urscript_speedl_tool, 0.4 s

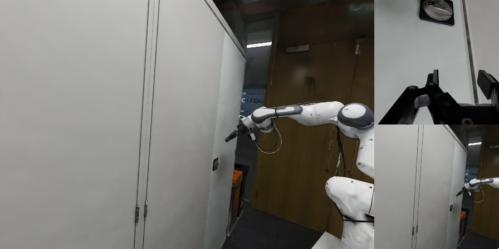R 301 190 1146, -68 70 20, -28 1 -96, 57. Camera 630, 1 9 100, 100 -8 0

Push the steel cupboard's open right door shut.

speedl(in_tool([0.019, 0.010, -0.031, 0.01, -0.01, 0.00]), a=5)
rq_move(0)
